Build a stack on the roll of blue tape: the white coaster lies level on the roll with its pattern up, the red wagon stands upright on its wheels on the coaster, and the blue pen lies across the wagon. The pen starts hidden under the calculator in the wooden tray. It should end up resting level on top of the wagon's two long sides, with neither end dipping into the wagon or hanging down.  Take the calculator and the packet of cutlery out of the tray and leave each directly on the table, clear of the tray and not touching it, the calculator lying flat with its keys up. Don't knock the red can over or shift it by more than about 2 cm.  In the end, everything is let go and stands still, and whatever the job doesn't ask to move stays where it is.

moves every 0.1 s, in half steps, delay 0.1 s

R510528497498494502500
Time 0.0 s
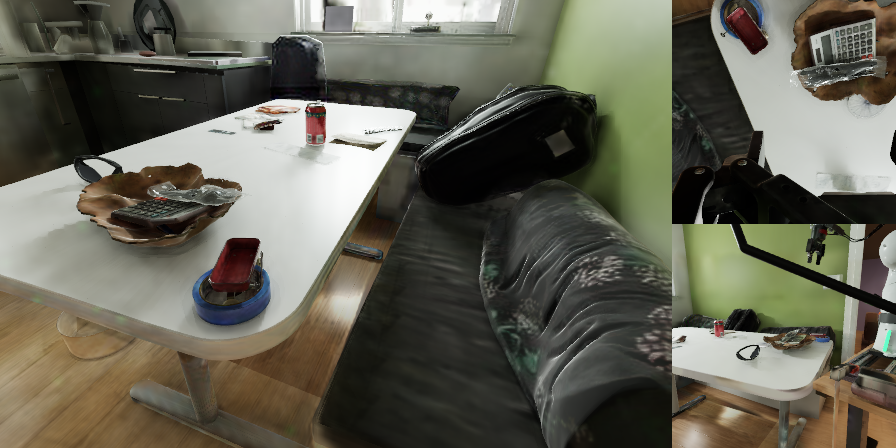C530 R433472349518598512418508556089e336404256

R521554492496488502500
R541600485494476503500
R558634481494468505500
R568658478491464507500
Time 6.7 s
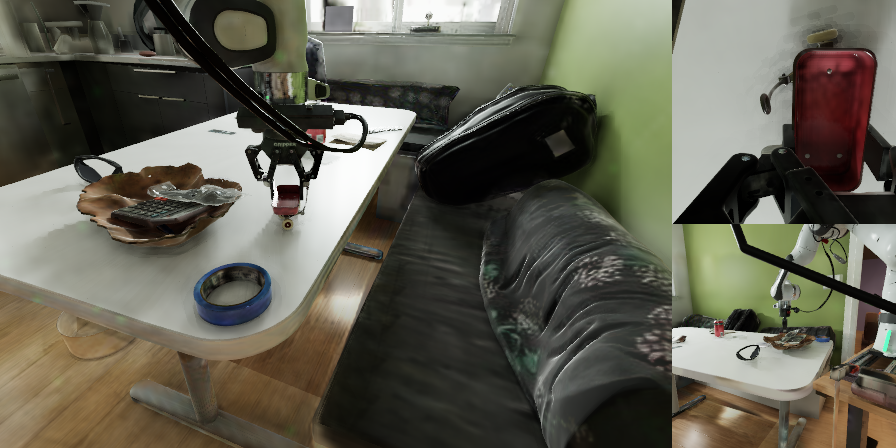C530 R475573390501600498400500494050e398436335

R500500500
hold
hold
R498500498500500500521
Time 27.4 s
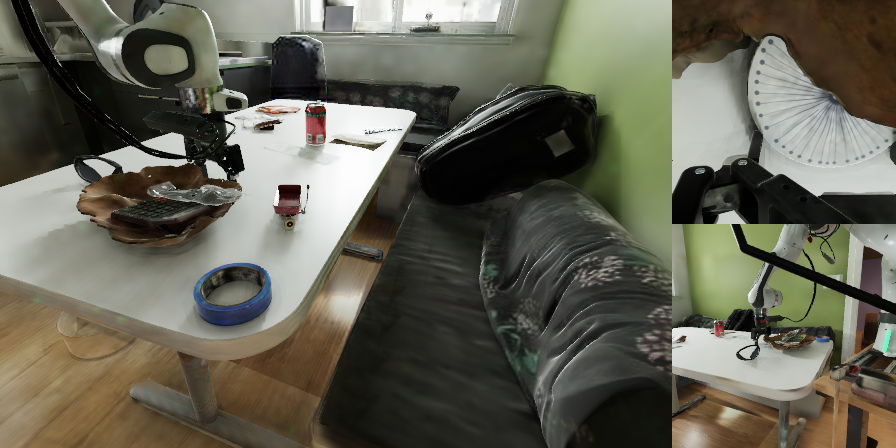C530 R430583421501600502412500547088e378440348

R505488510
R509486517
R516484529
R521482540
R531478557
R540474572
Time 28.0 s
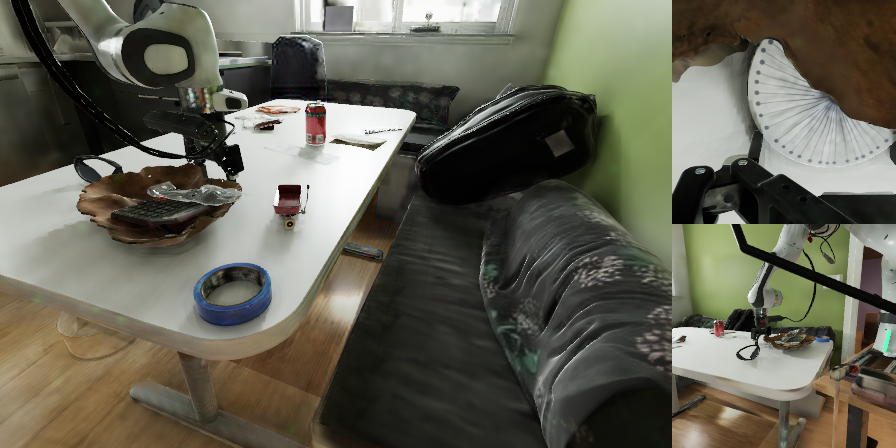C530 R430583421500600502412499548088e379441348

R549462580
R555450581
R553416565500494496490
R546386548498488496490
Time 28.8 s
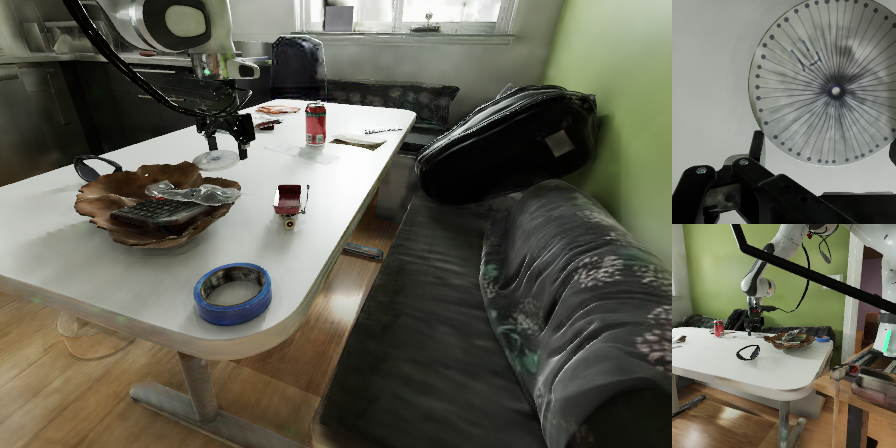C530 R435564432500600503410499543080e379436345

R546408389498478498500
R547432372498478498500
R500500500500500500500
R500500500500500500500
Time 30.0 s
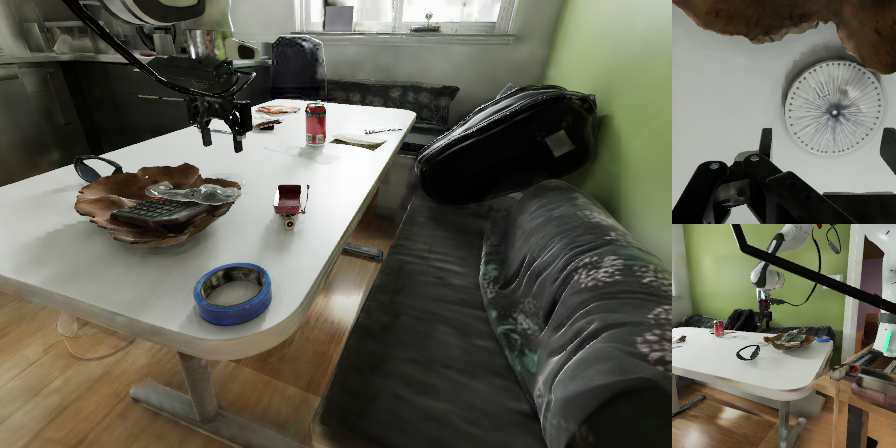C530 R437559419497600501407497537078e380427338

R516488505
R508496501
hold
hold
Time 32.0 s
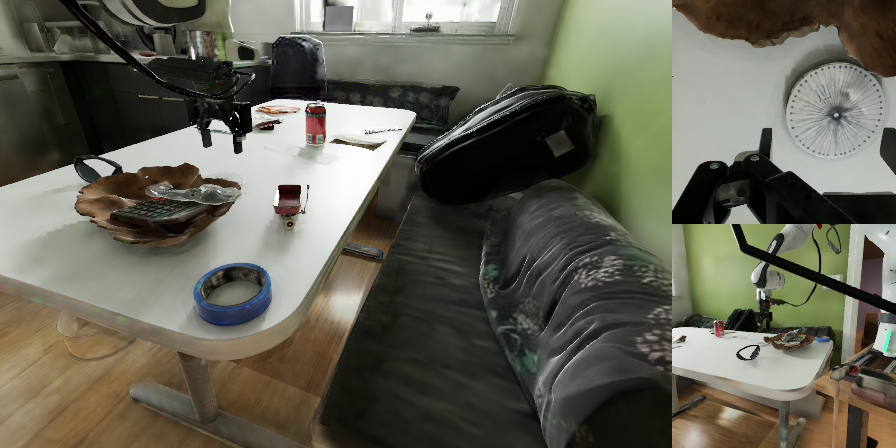C530 R436560418497600500407497538078e380427338

R498496498
R498496498
R500496498
hold
hold
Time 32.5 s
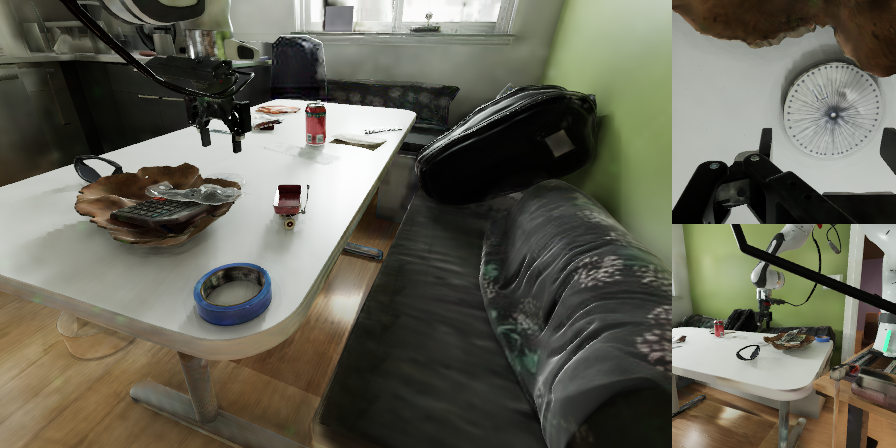C530 R436560418496600500407496537078e380427338

hold
hold
hold
R502518518500500498511
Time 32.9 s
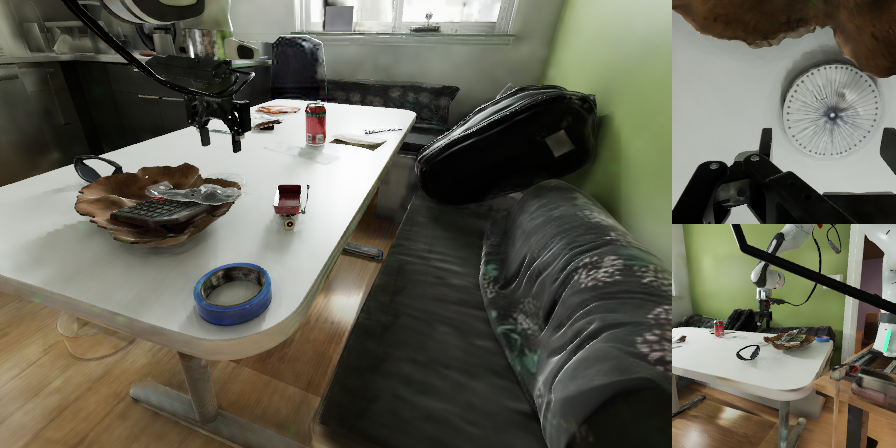C530 R436560417496600500407496537078e380427338

R503534536500502496511
R502564570503504494509
R505594605505506490500
R509604607505508488500
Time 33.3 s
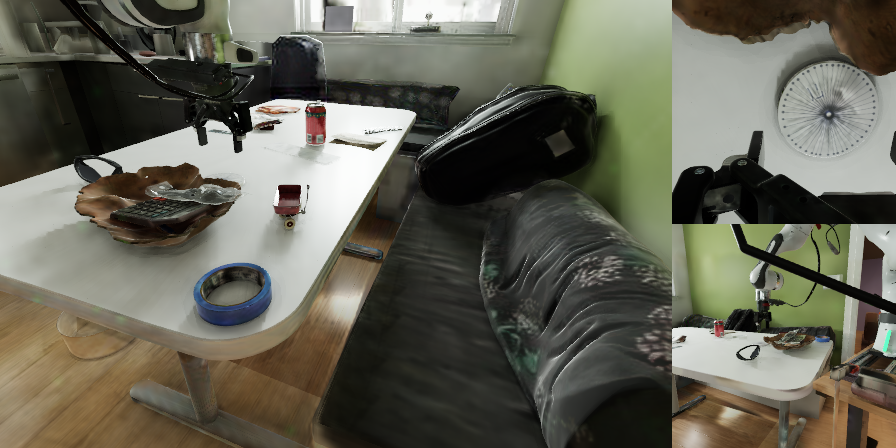C530 R434563421496600500407496537089e380431341

R514604598505508490500
R518592570503506492500
R520578550504506494500
R521560538504506494500
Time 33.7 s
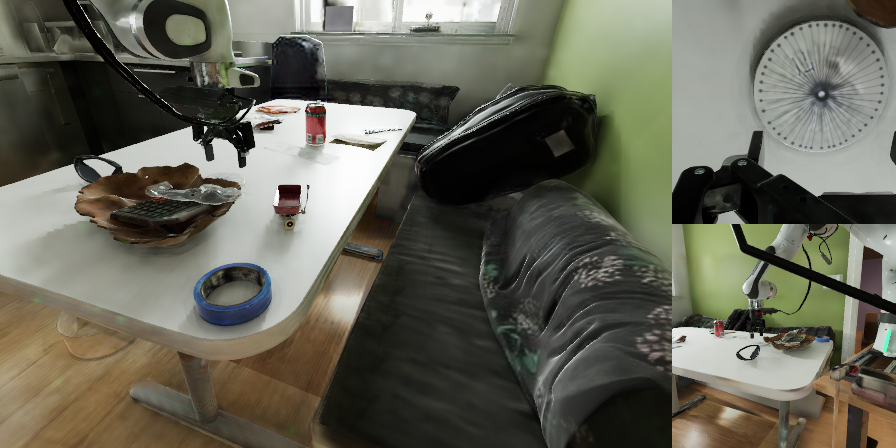C530 R434575429499600500407499537089e381441348

R519548532504506494500
R516538529504506494500
R516534529506506497500
R514528527506506497500
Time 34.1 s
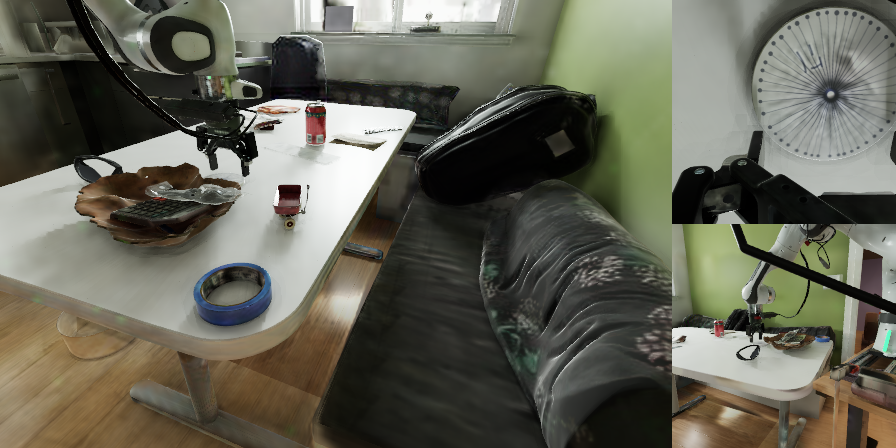C530 R435579430499600500407499537089e381445350

R514524525506506497500
R512520525504506496500
R512518523504506496500
R512518523504506496500
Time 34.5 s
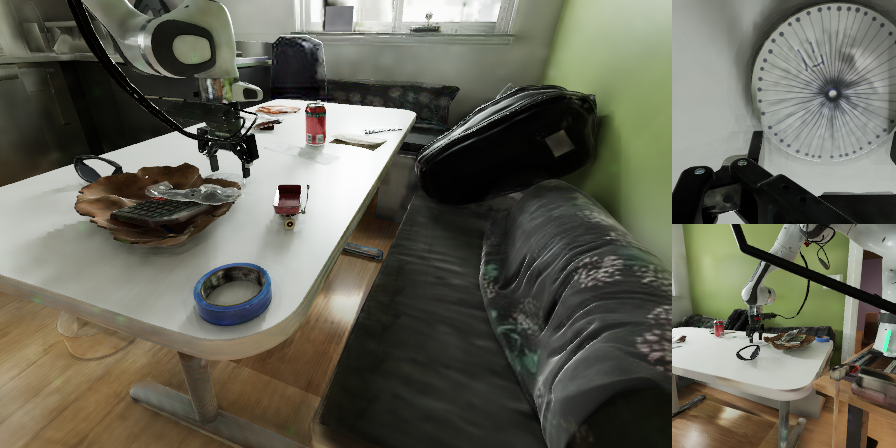C530 R435580431499600500407499538089e381446350

R512518523504504496500
R510518519504504496500
R507514513
R505508506
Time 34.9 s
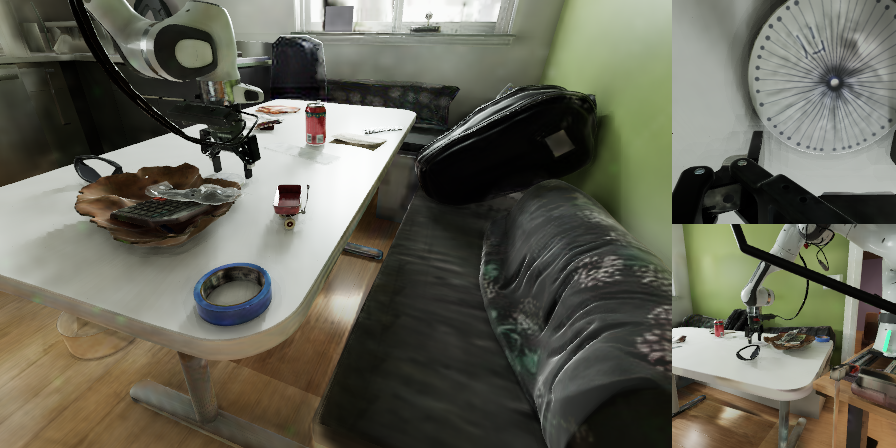C530 R436582433501600502408500540089e382448351

R504502502
R502496500
R500494498
R498496498
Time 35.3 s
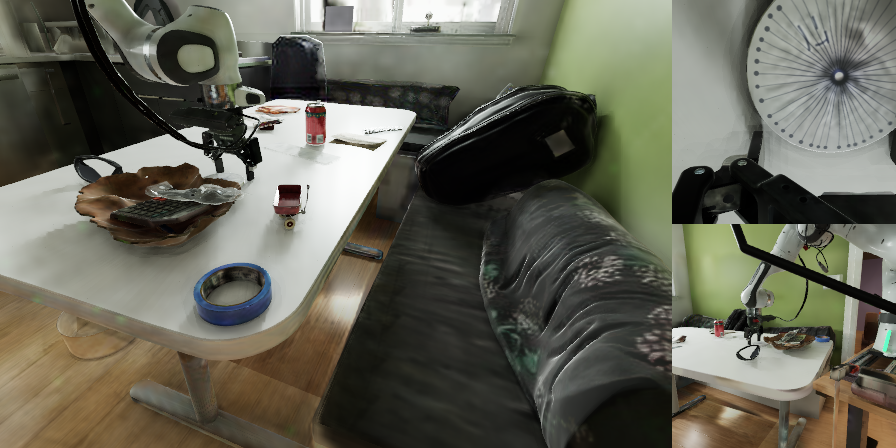C530 R436583434501600503408500540089e382449351

R498496496
R498498496
R498496496
R498496496
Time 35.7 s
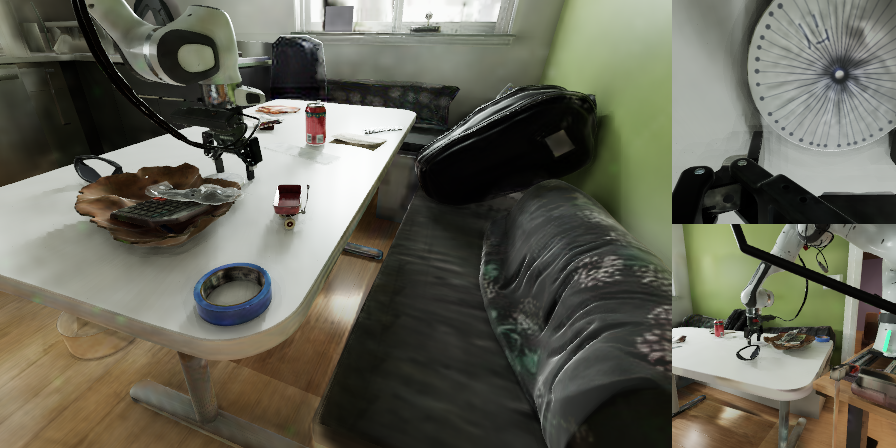C530 R436583434501600502408500540089e382449351

R498496496
R498496496
R497496494
R497496492
R493496487
R491496483
R490498481
R490498481
R489498483
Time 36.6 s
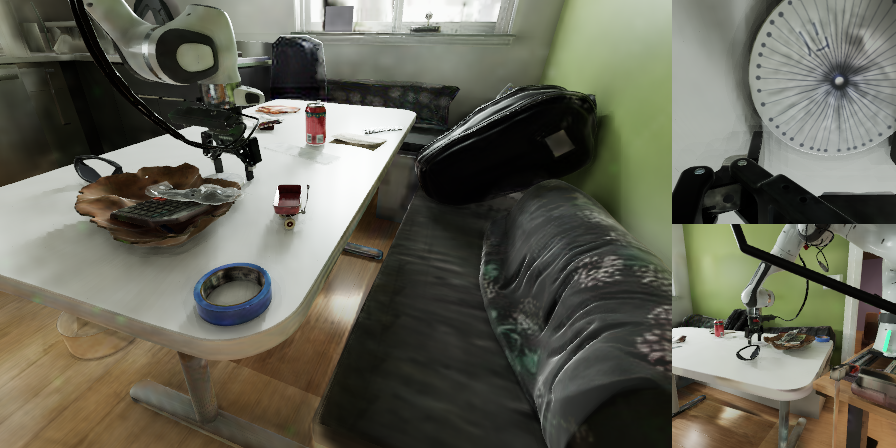C530 R436583433501600502408500540089e382448351

R489500483
R491500485
R493502487
R493502487
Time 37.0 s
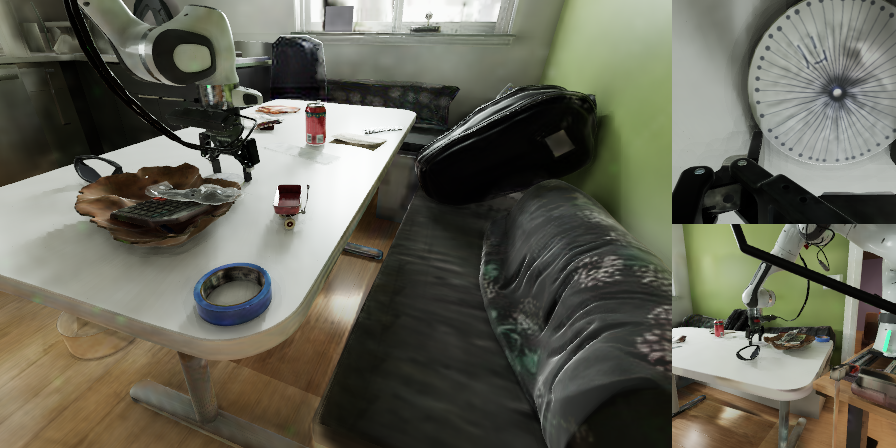C530 R435583431501600502408500540089e382447351

R493502487
R493502489
R493502489
R493502489
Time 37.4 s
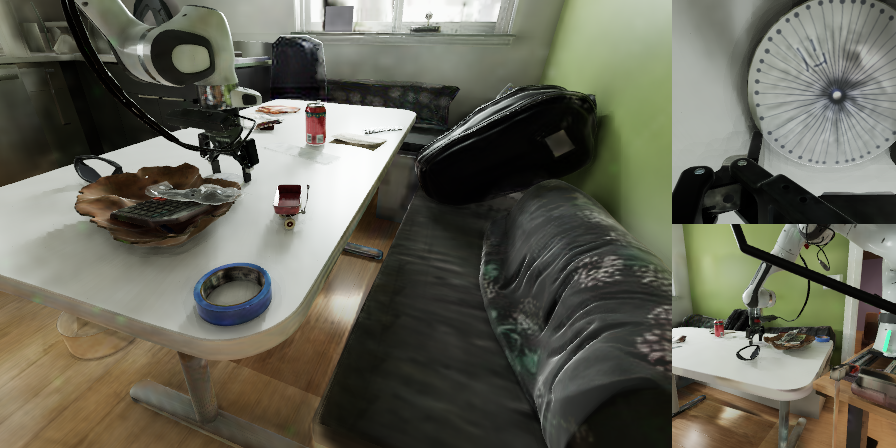C530 R435583431501600502408500540089e382447350

R495502490
R495502490
R495502492
R495502494
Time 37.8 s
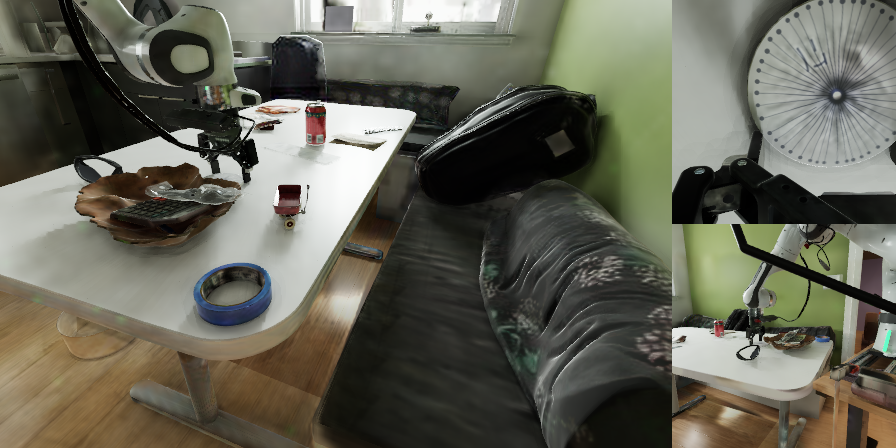C530 R435583430501600502409500540089e382447350

R496502496
hold
hold
hold
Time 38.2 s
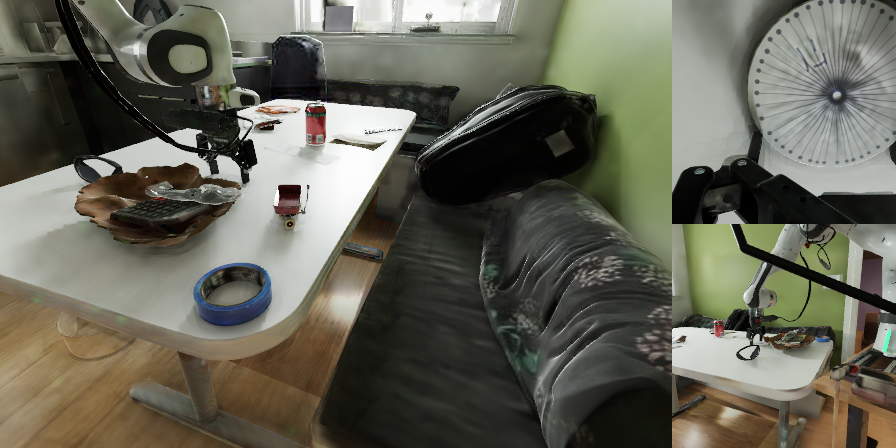C530 R434583430501600502408500540089e382446350

hold
hold
R502498502
R504494504
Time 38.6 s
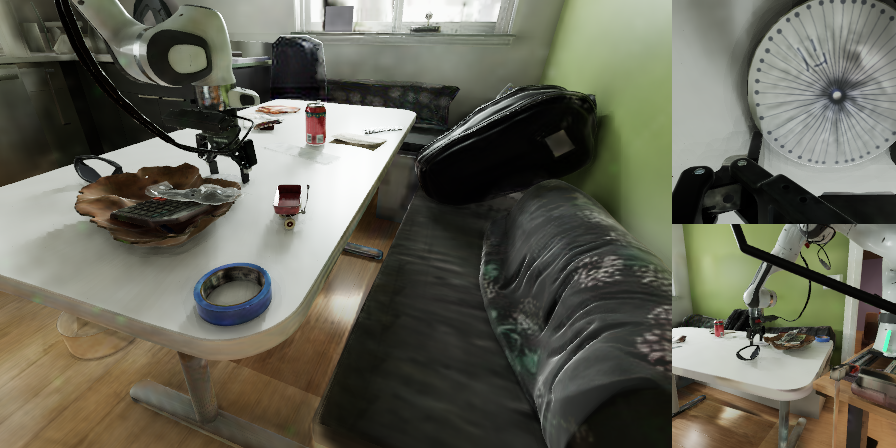C530 R434583430501600502408500540089e382446350

R505494508500498500500
R507494513500496500500
R507494513500494500500
R507494511
R507494509
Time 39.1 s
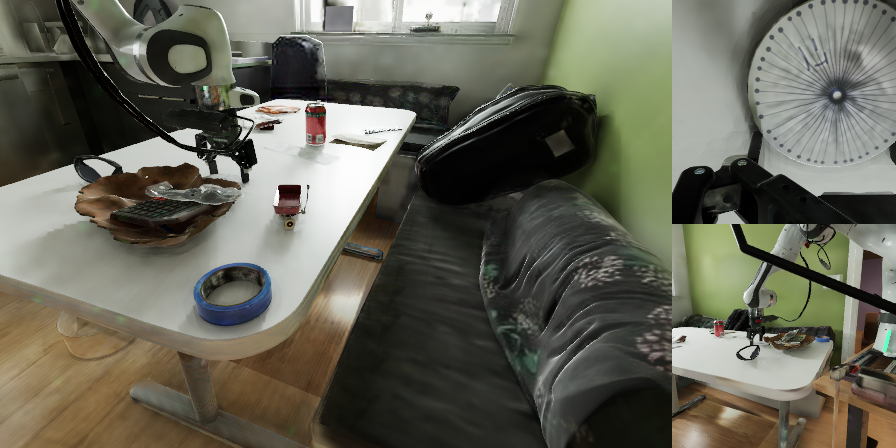C530 R434583430501600502407500537089e382446350

R505494508
R504494504
R504494502
R502494498
R500496496
R500496496
R501496494500504500500
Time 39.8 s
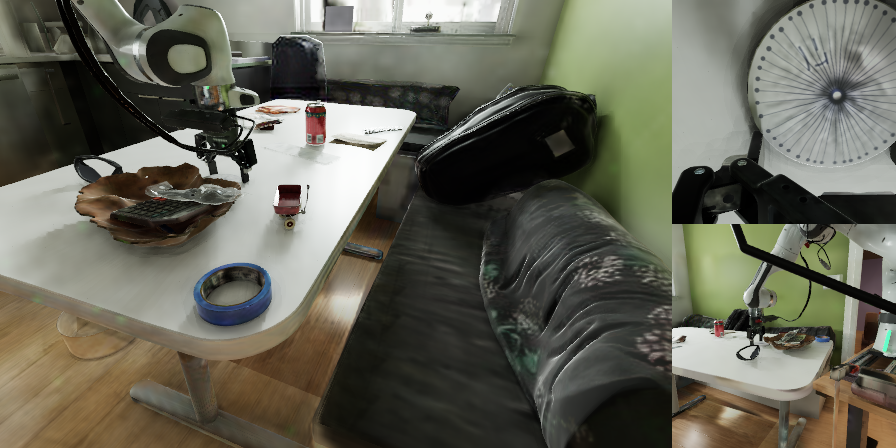C530 R434583429501600502407500537089e381446350

R500498496
R500500496
R500500496
R499502494
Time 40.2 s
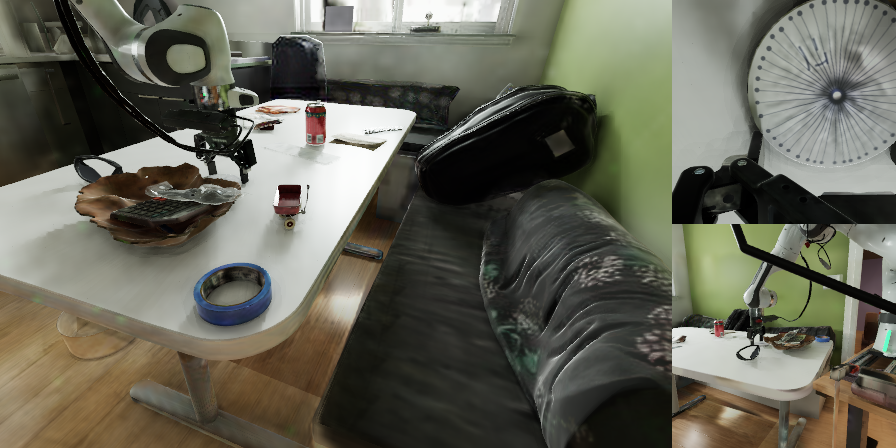C530 R434583429501600502407500537089e381445350

R498502496
R498502496
R500502496
hold
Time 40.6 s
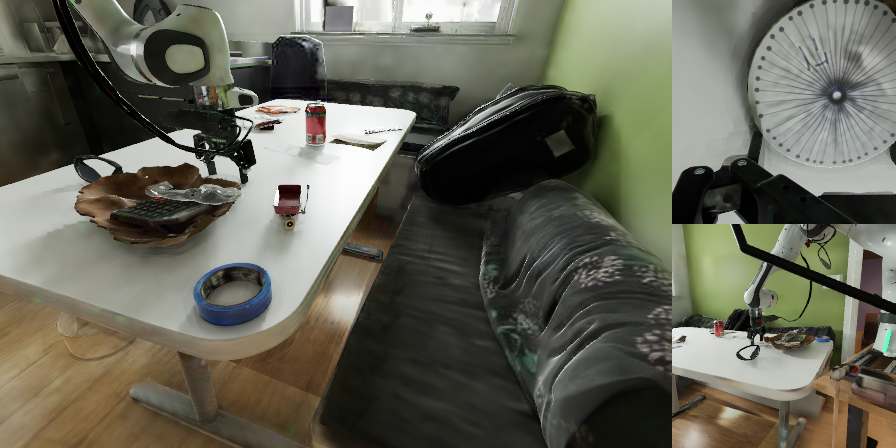C530 R434583429501600502407500537089e381445350

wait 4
R502498502
R501494506
R505494512500506500500
R509494517500510500500
